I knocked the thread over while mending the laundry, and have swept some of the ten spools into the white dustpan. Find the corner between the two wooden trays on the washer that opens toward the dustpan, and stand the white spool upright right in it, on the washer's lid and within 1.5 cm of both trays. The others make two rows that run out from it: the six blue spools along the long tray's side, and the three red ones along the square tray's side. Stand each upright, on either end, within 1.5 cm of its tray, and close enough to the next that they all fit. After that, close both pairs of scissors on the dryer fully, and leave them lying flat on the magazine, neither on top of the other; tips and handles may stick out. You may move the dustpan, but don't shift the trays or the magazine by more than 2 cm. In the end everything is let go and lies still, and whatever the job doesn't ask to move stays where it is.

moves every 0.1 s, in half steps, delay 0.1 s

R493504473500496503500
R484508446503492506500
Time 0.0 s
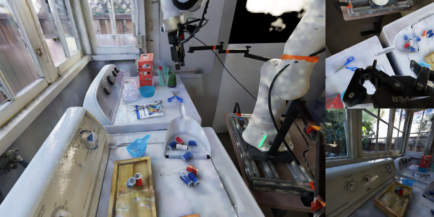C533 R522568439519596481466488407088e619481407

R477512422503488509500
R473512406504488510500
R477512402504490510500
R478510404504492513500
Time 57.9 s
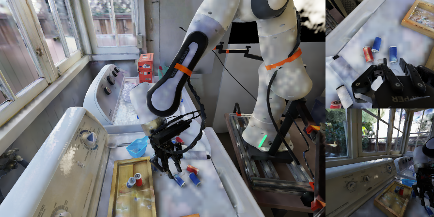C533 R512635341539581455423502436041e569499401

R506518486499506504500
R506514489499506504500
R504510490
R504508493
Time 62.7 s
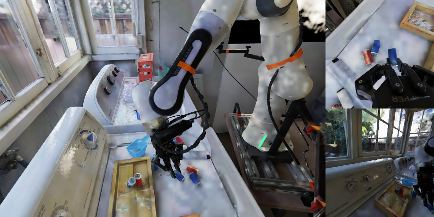C533 R512633340536582455422500437023e572497399

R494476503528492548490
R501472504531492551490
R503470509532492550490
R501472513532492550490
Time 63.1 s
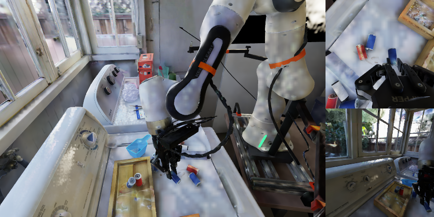C533 R508631339519593467426492433023e578493396

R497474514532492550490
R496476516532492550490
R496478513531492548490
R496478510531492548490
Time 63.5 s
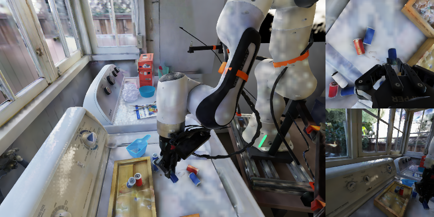C533 R506629339497599485432487427023e585490392

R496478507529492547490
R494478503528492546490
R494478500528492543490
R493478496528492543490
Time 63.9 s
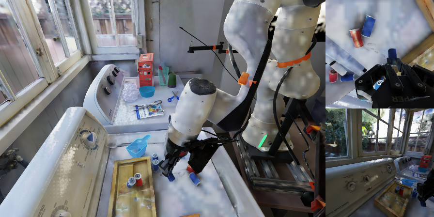C533 R503628340475597503440486422023e588489390

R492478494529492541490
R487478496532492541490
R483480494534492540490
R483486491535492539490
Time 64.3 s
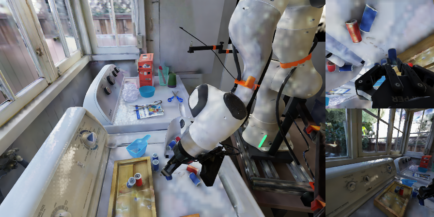C533 R501626341454587516446487417023e589489387

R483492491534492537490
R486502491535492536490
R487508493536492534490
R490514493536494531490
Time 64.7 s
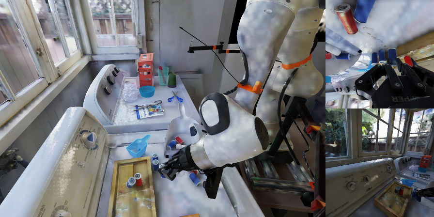C533 R498624341436571529451492413023e589490382

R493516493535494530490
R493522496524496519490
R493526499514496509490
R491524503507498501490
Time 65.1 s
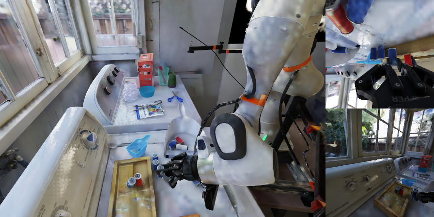C533 R496625341426556538453498412023e586494375

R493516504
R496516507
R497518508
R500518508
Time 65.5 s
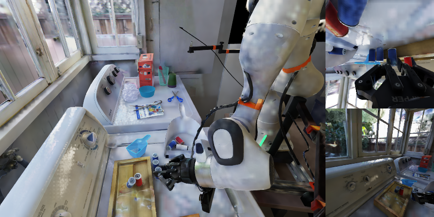C533 R494627341425554538453498411023e584496373

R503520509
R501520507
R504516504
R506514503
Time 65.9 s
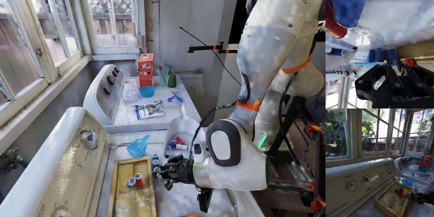C533 R493628342425554539453499412023e583497372

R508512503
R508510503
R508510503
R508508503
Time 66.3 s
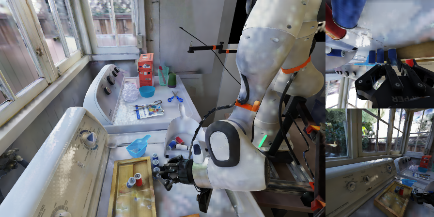C533 R492629342425554539453499412023e582497372

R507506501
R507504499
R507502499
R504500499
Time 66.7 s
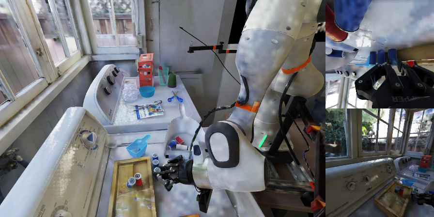C533 R493630342426554539453500412023e582497372

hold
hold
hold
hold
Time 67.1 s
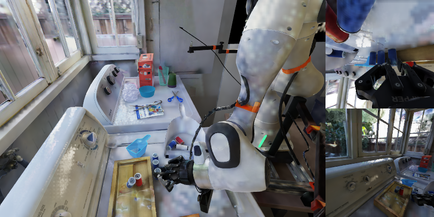C533 R493630342426555539454500411023e582497372

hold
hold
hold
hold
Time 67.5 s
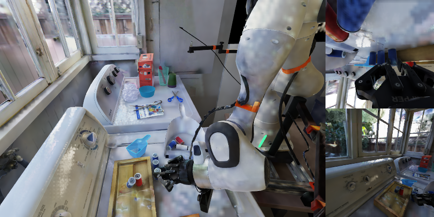C533 R493630342426555538454500411023e582497372

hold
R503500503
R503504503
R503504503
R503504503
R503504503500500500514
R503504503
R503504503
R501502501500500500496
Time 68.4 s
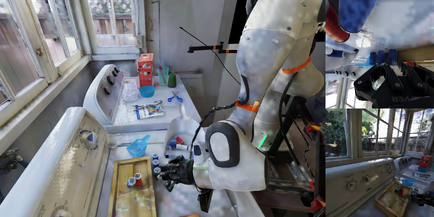C533 R494630342426555538454501411033e583497372

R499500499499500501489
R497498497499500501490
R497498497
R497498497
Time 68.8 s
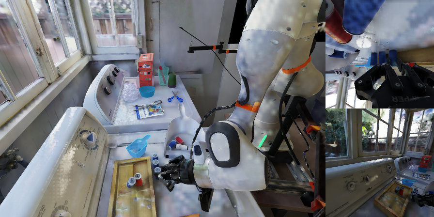C533 R494631343426555539454501411025e583497372

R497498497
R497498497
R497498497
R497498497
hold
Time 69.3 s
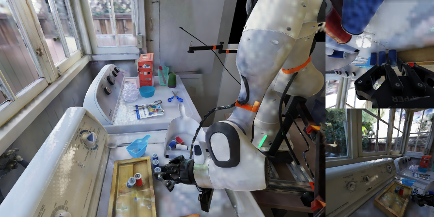C533 R494631343426555538455501411026e583497372

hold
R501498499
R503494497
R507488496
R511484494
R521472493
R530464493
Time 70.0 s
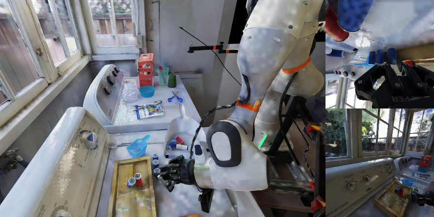C533 R494629341425555537455499411026e583496372

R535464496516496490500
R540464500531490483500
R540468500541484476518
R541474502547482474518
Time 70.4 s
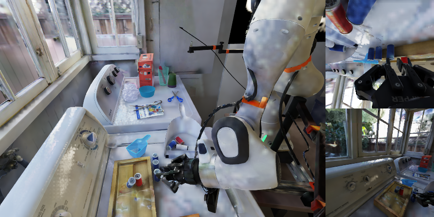C533 R497625338426556537459506409027e586494374

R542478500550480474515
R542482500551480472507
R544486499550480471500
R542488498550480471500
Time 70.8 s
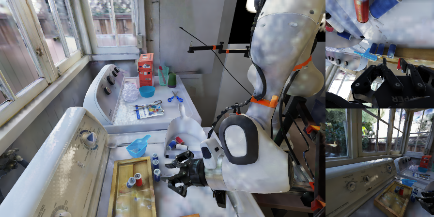C533 R501622336429558540472529409043e588493374

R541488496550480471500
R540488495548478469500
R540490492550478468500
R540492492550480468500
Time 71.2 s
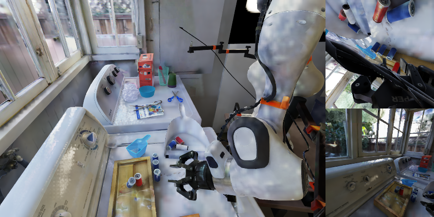C533 R506622335432559544489551415044e590493373

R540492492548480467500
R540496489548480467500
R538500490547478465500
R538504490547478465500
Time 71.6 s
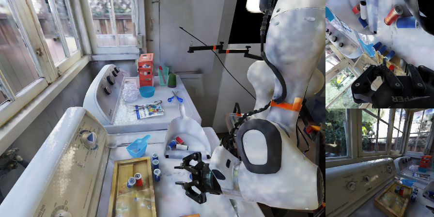C533 R511621333435559548508568427044e591493372

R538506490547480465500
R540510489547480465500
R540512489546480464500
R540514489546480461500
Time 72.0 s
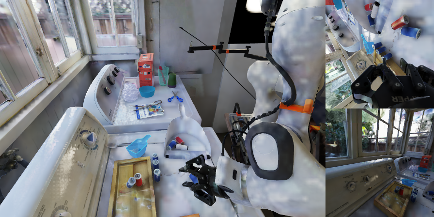C533 R516620331438559551528578443044e591493371

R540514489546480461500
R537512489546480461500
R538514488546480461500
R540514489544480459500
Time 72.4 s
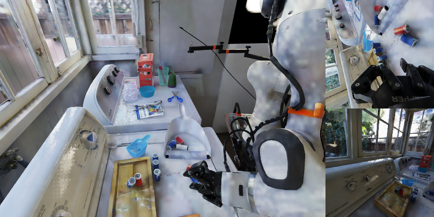C533 R520621329442560555547580463044e591494369

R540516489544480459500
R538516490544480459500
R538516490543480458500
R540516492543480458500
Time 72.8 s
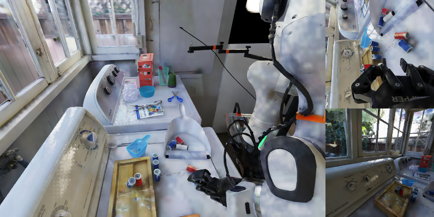C533 R524622327445559559565575485044e589496367

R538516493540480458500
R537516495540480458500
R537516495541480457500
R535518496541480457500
